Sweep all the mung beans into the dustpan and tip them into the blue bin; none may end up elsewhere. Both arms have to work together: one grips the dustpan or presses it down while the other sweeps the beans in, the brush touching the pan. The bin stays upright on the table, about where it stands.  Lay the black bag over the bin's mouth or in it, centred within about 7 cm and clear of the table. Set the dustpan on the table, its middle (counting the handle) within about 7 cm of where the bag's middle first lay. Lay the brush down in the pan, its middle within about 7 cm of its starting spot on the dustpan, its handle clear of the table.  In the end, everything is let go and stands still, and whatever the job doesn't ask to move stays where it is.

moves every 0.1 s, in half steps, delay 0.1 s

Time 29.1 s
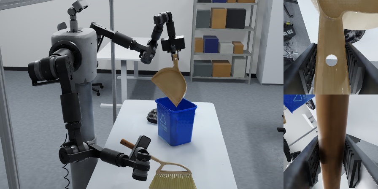C520 R494689595486540591454578458024e436682577 L556624763519597516403516518029e517612808

hold
hold
hold
L497504488490496503490
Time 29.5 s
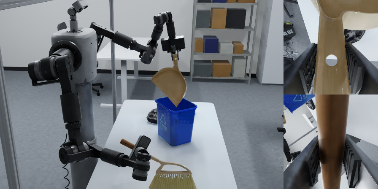C520 R494689595486540591454578458024e436682577 L556624763519597516403516518029e517612808

L495510474479494506490
L493522448455486513490
L489530427437480516490e474588462
L483536413433480517490e463606451
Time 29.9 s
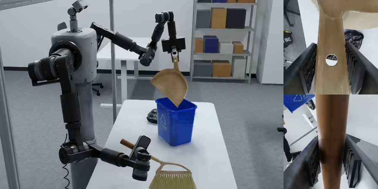C520 R494689595486540591454578458024e436682577 L556626756513599494401513506029e515619806

L478542404434480519490
L468544401453484513490
L459546398473488507490
L451548390482492502490
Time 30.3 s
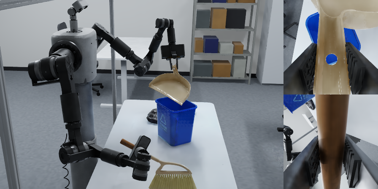C520 R494689595486540591454578458024e436682577 L551633736508590457401503489029e507639797

L448548389486494501490
L447548391488494501490e465548469
L447548389490494501490e468544479
L447550395492494499490
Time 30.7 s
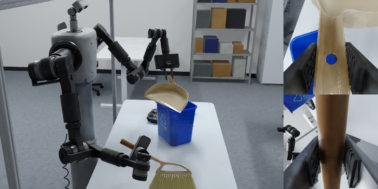C520 R494689595486540591454578458024e436682577 L543641715511585448402502483029e500649788

L447548391490494499490
L445546391488494501490e470532479
L445546389488494501490e475526487
L449556411494494501490
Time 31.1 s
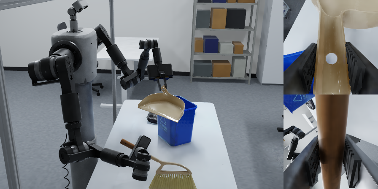C520 R494689595486540591454578458024e436682577 L532651689515579441403501476029e491658781

L447560417492494501490
L436580442494494501490e454550505
L433598475498494502490e448556525
L433612495502494502490
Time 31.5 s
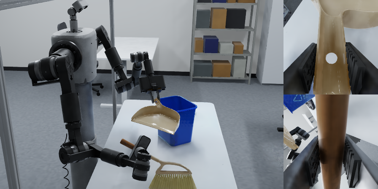C520 R494689595486540591454578458024e436682577 L521665674519576438404500471029e482667779

L429614497502494502490
L432616501500494502490
L434618505500494502490e390570521
L447624515e386564524
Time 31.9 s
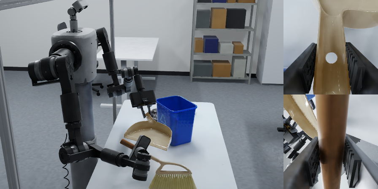C520 R494689595486540591454578458024e436682577 L509687673523576439406501466029e467680785

L456628521
L469630529
L477630534e409534537
L483618532e407528519
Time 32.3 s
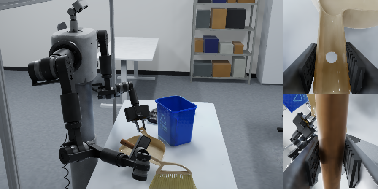C520 R494689595486540591454578458024e436682577 L502708676523576439406500465029e451689792

L480604522
L487576513
L493552509e463506496
L498530504e466504485
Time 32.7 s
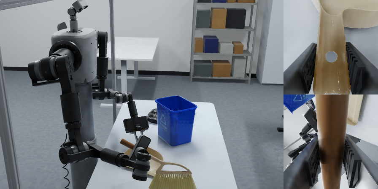C520 R494689595486540591454578458024e436682577 L499729680523576439406500465029e438693796

L496520498
L498508498500498502524
L498504500500500500524
L500500500500500500512
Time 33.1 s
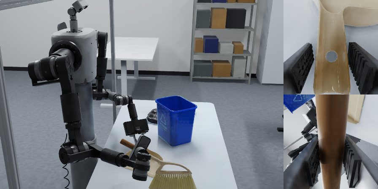C520 R494689595486540591454578458024e436682577 L499734681523577440406500465047e433694795

hold
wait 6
L498484504500500500507
L497468508500500500507
R506500518494504503490 L503434506500498500523
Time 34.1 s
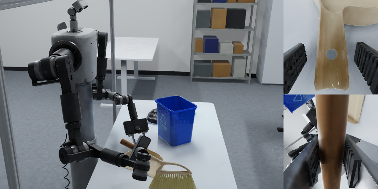C520 R494689595486540591454578458024e436682578 L499732682522577440406500465058e433694794

R514500535488506505490 L508406503502494500521e504494463
R526502574475514511490e496514545 L525386485502490502507e519486434
R537504605463522516490e501516568 L535382470504488504500
R532514619459520516490 L545380463504486502500
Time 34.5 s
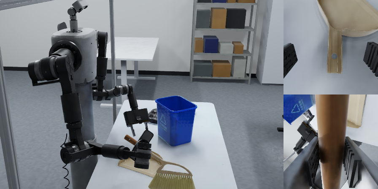C520 R498690605492552585443568453024e436684584 L501715683524580445409499459080e437692786

R531520628459522516490 L549378463504484502500
R521526629459522516490 L558386476506482503500e589446431
R513532631459520516490 L569392491506478503500e603440447
R503536632461520516490 L586398511508474501500
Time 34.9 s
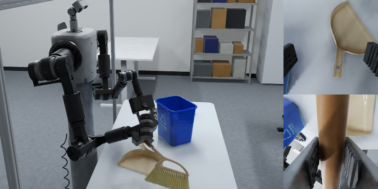C520 R504696630496576565426541447024e437686602 L512692678528584453415498447080e451682770

R497536631461520516490 L589404521508472503500
R487536632460520518490 L588414531509472505500e616424494
R481532633462520518490 L589422543508472503500e607426503
R473530633469516513490 L580450570508474503500
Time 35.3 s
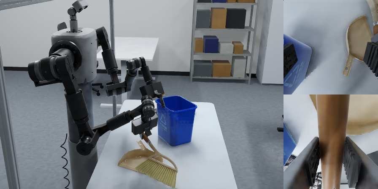C520 R504705656494592539413514453024e436685620 L528674683532588464428498431080e472669765

R467530632473512511490 L567474590507476505500
R461534629485506508490e488488556 L559496605505476506500e549490563
R457536627e480496536 L555502611505476506500e550492581
R464556598 L558506617507478505500
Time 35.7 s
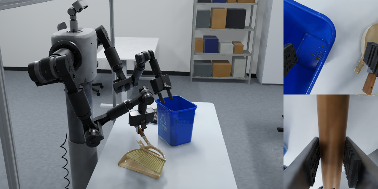C520 R498712682491596525408502460024e434683635 L541670702533591474441498419080e483664772

R472568579 L553506607507478505500
R482560544 L536504575504484504500e528492555
R490554519e502506476 L523502548502490502500e527488552
R496536504e512506465 L515500529
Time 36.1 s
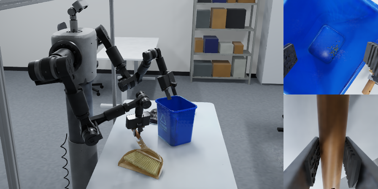C520 R493725696490596525409501459024e429683638 L550672720532593481453499412080e489663784

R499522494 L505500510
R500508498
Le509494513
R500500500498502500524 Le509494511
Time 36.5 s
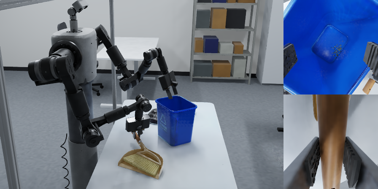C520 R493728696490596525409501459024e430684634 L551672723532593482454499411080e490662787

R500502500500502500524 L502500504
R500500500500500500517e505500491
Re507500493
hold
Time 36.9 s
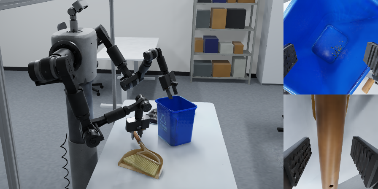C520 R493728696490596525408501460048e430684634 L551672723533593483454500411080e491661788

hold
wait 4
R502488498500500500505 L505500514500498500500
R503476494500500500505 L513500529500494500500
R509450485500500500523 L526500562500488502500
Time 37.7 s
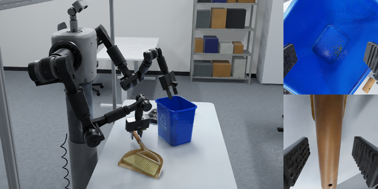C520 R493728696489596524408500460051e430684634 L551672724533593483454500411080e491661789

R512428477500498500521e542490478 L537500589500484502500e512496557
R524422455496490496513e560484458 L545498606502482502500e513496565
R537428430491480491506 L548500616502480502500
R545434411489474489500 L548504614500480502500
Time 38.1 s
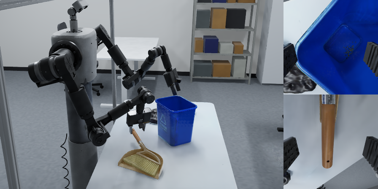C520 R495713689488597522411500455079e440681628 L559672742533593487466499406080e493661800

R548438399487470489500 L546506614502478502500
R549442392487468489500 L543522610502474504500e490508537
R547444389487468489500 L539536607500472504500e483516530
R538460382489474491500 L532552601500468504500
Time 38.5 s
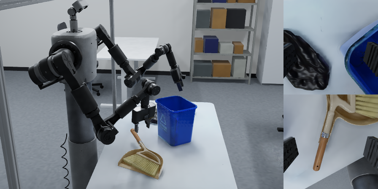C520 R503701669491599511425500434079e452676614 L569674765534594493482499402080e492662810

R530474376491476491500 L533560603500466502500
R521488371493478493500 L531562603500466502500
R517496368495480494500 L529562606500466504500
R515498366496480496500 L528560598500468504500
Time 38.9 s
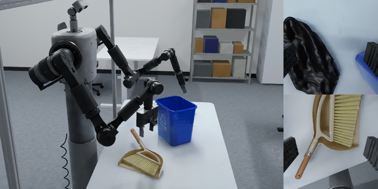C520 R508696644495600505439501421079e457672595 L576685786533594501507498400080e488665817

R513498366496480496500 L525556592500470504500e487508509
R512498364496480496500 L519540568500478504500e492506501
R510498364496480496500 L510526537500486502500
R511498370496482496500 L506512518500494500500
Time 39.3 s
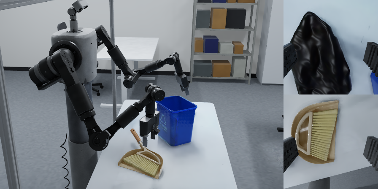C520 R510696621497600503452501412079e454669575 L581695804530595507525499403080e486666820

R510498376496484496500 L500504504
R507498407496488496500
R504498437496494498500
R501500472
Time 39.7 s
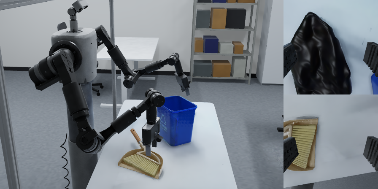C520 R513695597500600500464500407079e448663557 L581696805530595508527499404080e486666820

R499500492
hold
hold
L498514498504490496500
L495526494505482491500
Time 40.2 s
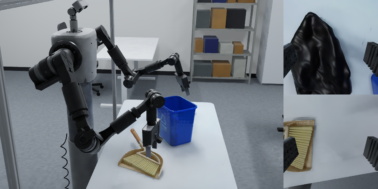C520 R513695594500600499465500406079e447662555 L581696805530595508527499404080e486666820

L484562485508468483500
L480586480512454475500
L471612471510466483500
L469622471507478491500
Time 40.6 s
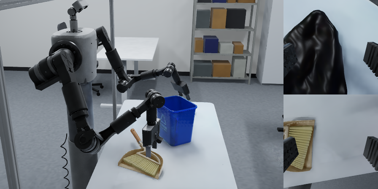C520 R513695594500600499465500406079e447662555 L580708804540588525553499415080e476676814

L474608481502490498500
L480592486e464522480
L486568499502500502500e474514485
L484552506504498504500
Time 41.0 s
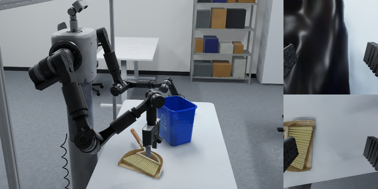C520 R513695594500600499465500406079e447662555 L576729801541586529559500419080e467682809

L476532523511500509500
L467520533515500513500
L464514540518500514500
L462512542520500514500
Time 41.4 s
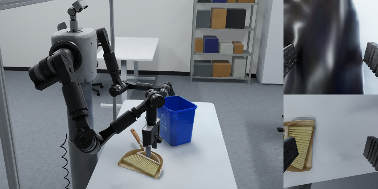C520 R513695594500600499465500406079e447662555 L571734804536586536558510419080e466683809

L464510542520500514500
L464510540520500514500
L475508531513500509500
L484506518509500505500
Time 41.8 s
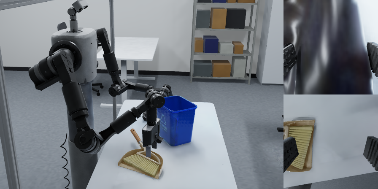C520 R513695594500600499465500406079e447662555 L564737813527584548557526422080e465683811

L491502509504500504460
L498502502500500500460
L500502500500500500460
L498500500500500500460
